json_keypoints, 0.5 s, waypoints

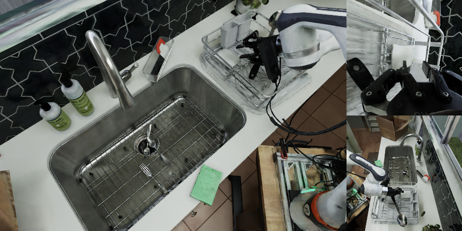R 287 -575 360, 65 -40 -65, 49 -44 76, 41. Camera 514 107 1043, 4 -47 -88, -100 -7 -1
{"arm": {"points": [209.3, -527.0, 437.5, 272.2, -561.3, 336.5, 301.9, -588.2, 382.7]}}

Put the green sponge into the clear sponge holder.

{"arm": {"points": [223.8, -483.6, 524.5, 276.1, -484.5, 407.8, 326.3, -531.0, 464.3]}}
